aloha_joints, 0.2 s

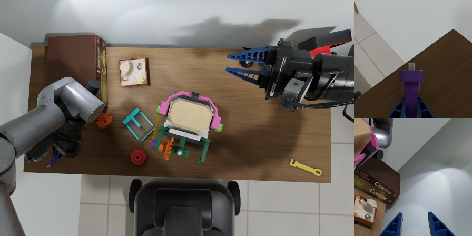R joints -38 -63 27 -87 -144 58 141, 441 -94 347, 18 97 -18, 71 0 71, 25. L joints -66 50 -99 -67 87 96 -86, 214 428 60, -62 51 -60, 64 77 0, 10. Camera 292 5 858, 6 4 -100, 1 -100 -4
[-1.146, 0.868, -1.732, -1.170, 1.513, 1.667, -1.494, 0.10, -0.664, -1.095, 0.477, -1.519, -2.508, 1.012, 2.462, 0.25]

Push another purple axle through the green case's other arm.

[-1.159, 0.869, -1.706, -1.142, 1.554, 1.680, -1.497, 0.00, -0.661, -1.097, 0.477, -1.520, -2.503, 1.012, 2.460, 0.26]
